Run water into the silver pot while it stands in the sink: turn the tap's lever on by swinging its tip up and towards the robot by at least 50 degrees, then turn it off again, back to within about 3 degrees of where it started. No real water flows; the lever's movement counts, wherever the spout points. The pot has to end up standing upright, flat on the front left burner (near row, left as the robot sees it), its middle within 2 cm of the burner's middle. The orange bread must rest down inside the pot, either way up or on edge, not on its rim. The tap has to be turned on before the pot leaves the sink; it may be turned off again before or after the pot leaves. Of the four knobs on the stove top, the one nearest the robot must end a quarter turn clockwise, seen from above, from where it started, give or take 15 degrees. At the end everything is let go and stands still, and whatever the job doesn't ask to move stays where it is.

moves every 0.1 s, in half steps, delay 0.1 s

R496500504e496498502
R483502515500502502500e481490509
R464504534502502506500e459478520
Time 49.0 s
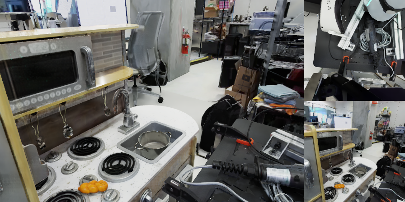C523 R567492351516596476455486412088e627416272

R439510559502504508500e432464534
R415516583501504512500e401452554
R396524608501504514500e373446577
R380540633499506516500e352446604
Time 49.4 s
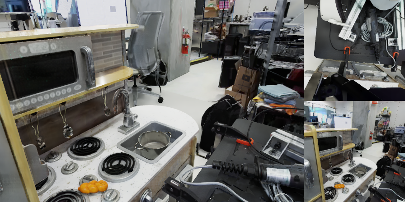C523 R561493356511597478454486412088e623414274

R371560655499506520500e342454631
R364582672497508522500e339468659
R363606684496508526500e345488683
R367626693496510530500e358512700
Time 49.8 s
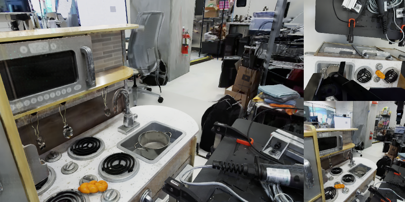C523 R541502377498598481452482414088e602407290

R372644697496514532500e377536713
R409606647497510524500e415536661
R417614645496512526500e432552662
R419622648500516530500e451568661
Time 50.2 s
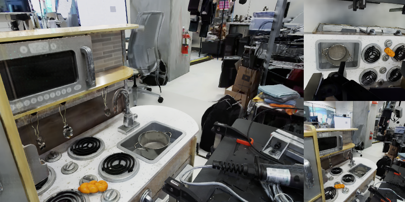C523 R526522400484597480449475418088e586410315

R423640660502524536500e464586672
R434658662502528538500e478604677
R449662655500532536500e492616672
R462654642500532534500e505620655
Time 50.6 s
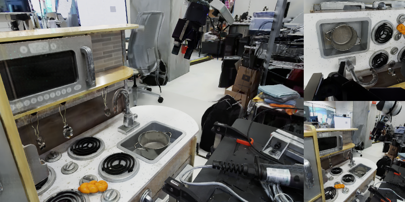C523 R518543420467593484443467424088e581420336

R471634625502530530500e515614629
R478608605502528526500e518600603
R481580585503524522500e518582575
R482548563503516518500e513558551
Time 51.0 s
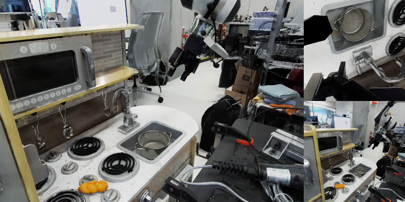C523 R517564435454588490436460434088e582434354

R481518545505510512500e508534529
R482500533506504508500
R483490525506502506500
R487488519504502506500
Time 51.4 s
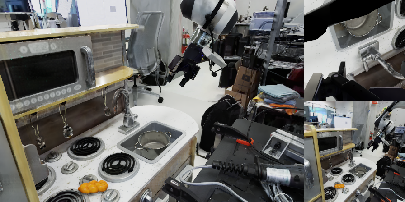C523 R516570439450587492435457437088e583440359

R489492517504502504500
R493494516504502504500
R493496514
R495498510
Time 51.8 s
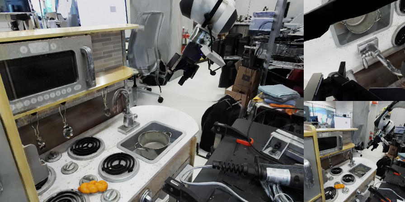C523 R515568441449586494435457437088e583440359

R498502506
hold
hold
hold
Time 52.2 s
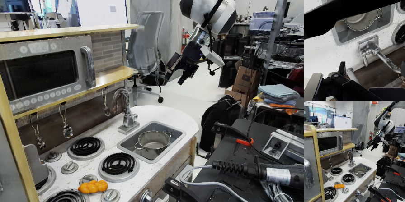C523 R515568442448586494435457437088e583441360

hold
hold
hold
R486512505502500506460
R469524512503500510460
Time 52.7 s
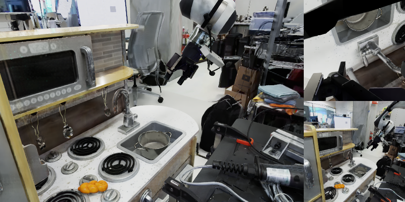C523 R515569442448585494435457437088e583441360

R440550527507500520460
R418572537510500529464
R395594550514500537474
R380610561516500543484
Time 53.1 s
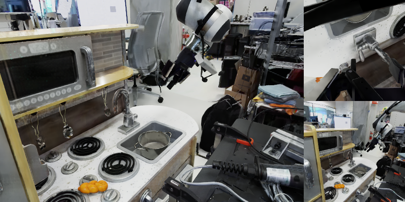C523 R506574444440580498440453435053e584449365

R376614567515500545493
R376612573515502545500
R386600568514502539500
R394590560512504531500
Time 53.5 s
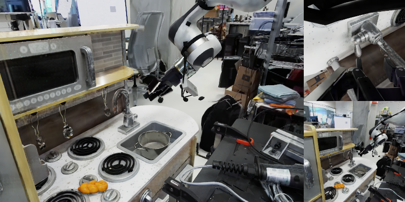C523 R491587449426568501450447431041e584469373

R405574547509504521500
R408564535507502510500
R417548523506498506500
R423534516504496502500
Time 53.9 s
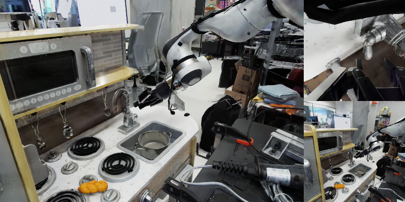C523 R479600455419558506455444431041e579491374

R435528510
R446528507
R454530503498494498500
R456530499498494496500
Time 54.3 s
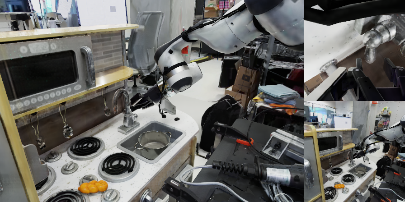C523 R469604458417556508456444430041e571501371

R466524498498494496500
R474516495498494496500
R482510493498492494500
R486506491498492494500
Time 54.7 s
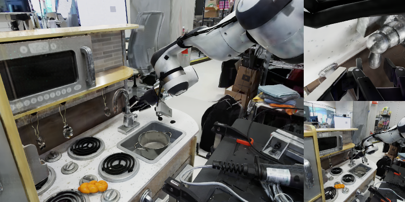C523 R465607459417555509455444430041e566508368

R489504489498492494500
R489504487498492494500
R489504487498494496500
R493502490498496496500
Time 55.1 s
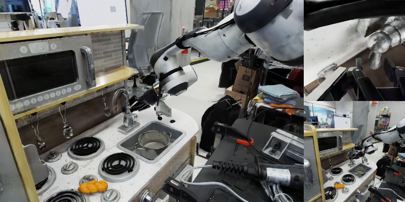C523 R465607459417556508456445429041e566510367

R496502494
hold
hold
R504500502
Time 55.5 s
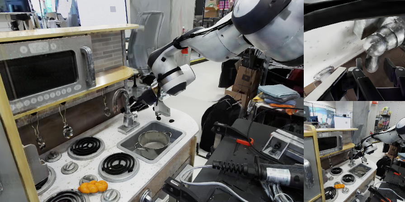C523 R464608458418557506456445429041e564510366

hold
hold
hold
hold
R500500498500500502460
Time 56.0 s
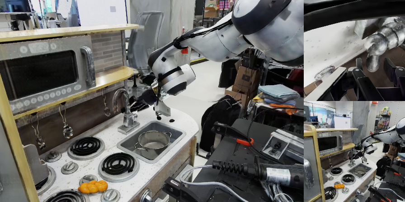C523 R464608458418557506456445429041e564510366

R500500500500500502460
R500498500500500502461
R500498500500500502471
R498498498500500502478
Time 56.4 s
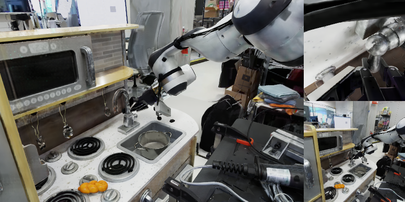C523 R464608458418557506456445429022e564510366

R498498498500500500478
R498498498500500500478
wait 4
R500494498504496500490
R500490496510492501490
R504478494520484499490
R509466490532478498490
R517456485540472496490
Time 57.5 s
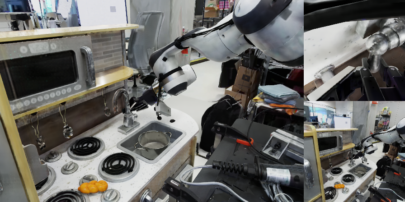C523 R464607458418556506459447426022e566509367

R525448479544470495490
R534448472545468493490
R542448466545468491490e560396534
R546456465541470490490e557404527
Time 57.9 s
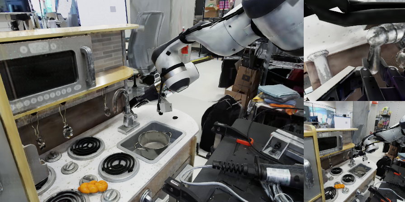C523 R466603457417555506468462413021e570504370

R548466465537474492490
R544474468528480494490
R538482472522486495490
R529486478514492495490
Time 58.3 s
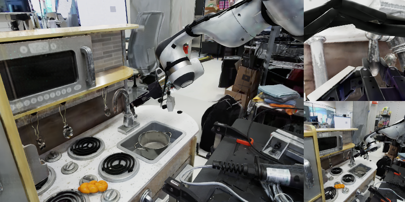C523 R470599454417555505480480404021e576496373

R523490483508496494490
R519492485502498494490
R517492487
R517492487
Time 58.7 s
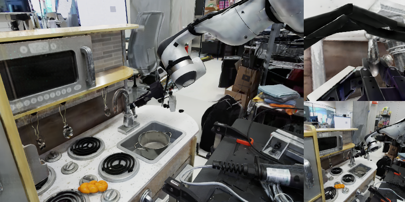C523 R472598453417555506484486402021e579494374

R517492487
R517492487
R517492487
R508494492492506498490
R502496496486510497490
R490502505474518498490
R479508513464524498490
R469518518458528500490
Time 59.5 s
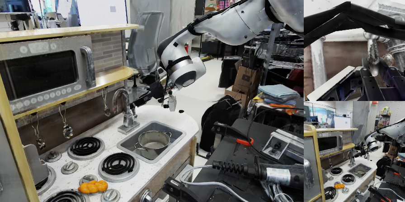C523 R471598453417556506480481404022e578494374

R463528524454530501490
R463536524456530503490
R465544522458530504490
R469546518464528504490
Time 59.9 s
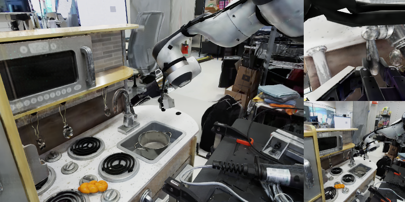C523 R468600455418558505468462413022e572497372

R473546514468526504490
R479544511472524504490
R484540507474520502490
R490536503480516503490
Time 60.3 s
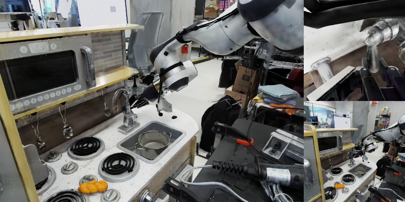C523 R465604457418557505460449424022e567504369

R496534502484512501490
R500534502490508501490
R502534500492506500490
R504536500494506500490e475538477
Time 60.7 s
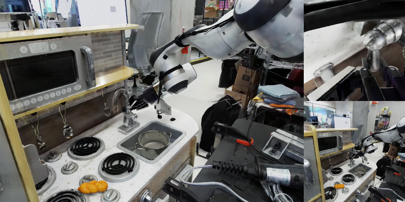C523 R465606458417556505458444428022e565508367

R506536500496506498490
R506534500498504496514
R508532500500502496508
R508530500500502496508
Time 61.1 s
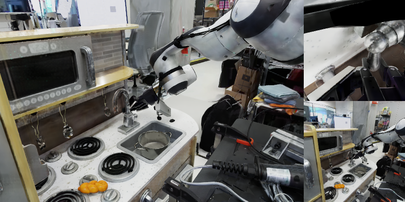C523 R464607458417556505457442430021e564510366

R506524502
R502510506
R499504510
R499504510
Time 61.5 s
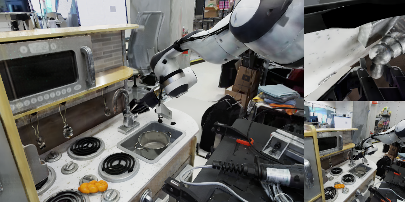C523 R465610457418557504457442431029e563512365

R501502510
R502502508
R504502508
R506502508
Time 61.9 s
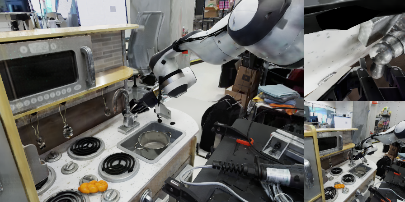C523 R465611457418557505457443430030e562513364

R506502508
R506502506
R504496506500502500513
R500488506500502500513
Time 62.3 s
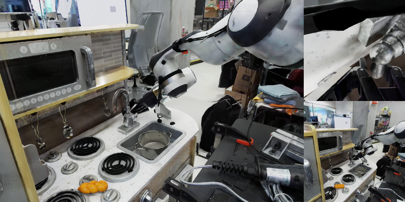C523 R465611457418557505457443430030e562513364

R514480505500502498512
R526472500
R548460495
R567446488
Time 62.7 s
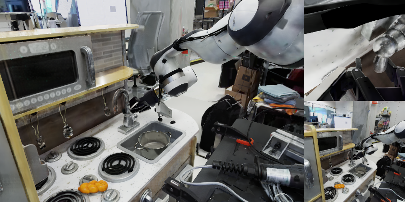C523 R466610459418557507455443431043e562513365

R577440484
R583438481
R570444474
R548452461500492500500
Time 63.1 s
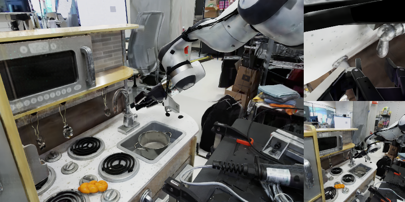C523 R476604463418557508454443432043e569502370

R521464453500492500500
R505474452500492500500e518432509
R497480456500492498500e510444507
R496482460502492498500
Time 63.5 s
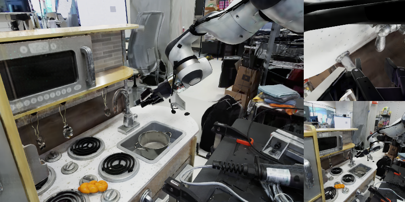C523 R480601462417556508454442432043e574495373

R500484466502492496500
R502486468502494496500
R502490468500494496500
R502500464496494498500
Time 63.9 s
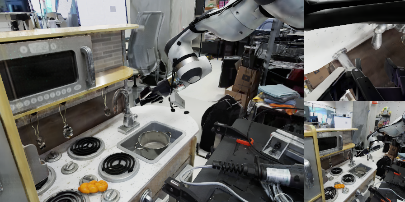C523 R480598463417556509455444430043e574493373

R500512458494494498500
R500524458494496498500
R498526466494498498500
R495518480
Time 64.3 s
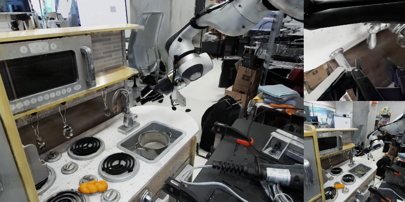C523 R481597460418557507456444430043e575489373

R494506494
R494498504
R496496508
R496496508
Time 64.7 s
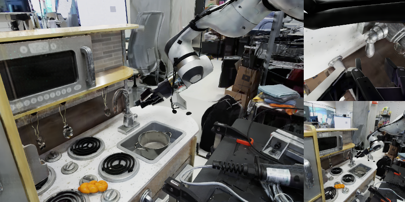C523 R481599457418558505456443430043e575489373

R496498506
R496498506
R496500506
R496500504
R496500504
R496502504
R498502504
R498504504
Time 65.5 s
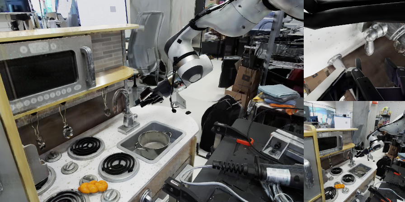C523 R480598458418557506456444430043e575488373

R498504502
R498504502
R498504502
R515498491500498498522
R529490478502494496522
R557476451502488492520
R581460423505482486510
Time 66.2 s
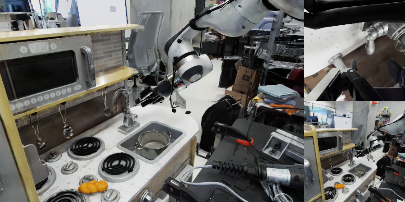C523 R481598458419558506455444430059e575487373

R591450383509474478500
R591442349512468473500
R569450316512462467500
R548460294512460463500
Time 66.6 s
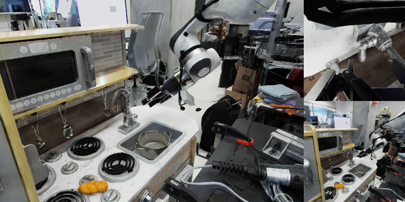C523 R489595448423563502458450424065e580475373

R528474285514458461500
R518482287514458461500
R514488292516456461500
R516488301516456461500
